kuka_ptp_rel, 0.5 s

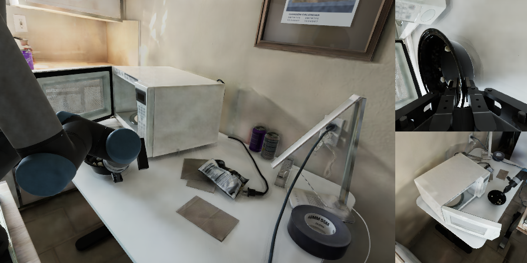R joints -219 -82 152 -139 -43 -29, 376 98 70, 28 72 -64, -21 -60 -77, 10. Camera 51 -521 490, 71 59 -38, 67 -73 11

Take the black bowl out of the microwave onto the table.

PTP_REL {A1 1.59, A2 2.35, A3 0.19, A4 -4.45, A5 -1.38, A6 3.29}
GRIP(0.2)
